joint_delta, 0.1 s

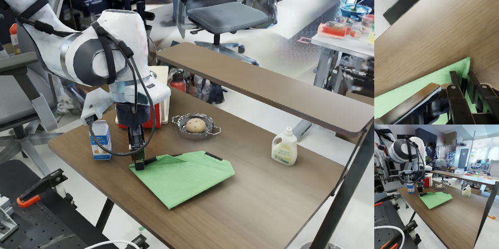R joints 39 37 -27 -126 18 152 35, 508 69 21, -8 -14 -99, 57 81 -16, 16. Camera 132 -454 568, 59 58 -57, 70 -72 0

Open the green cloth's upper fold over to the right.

R495480502487504499493501
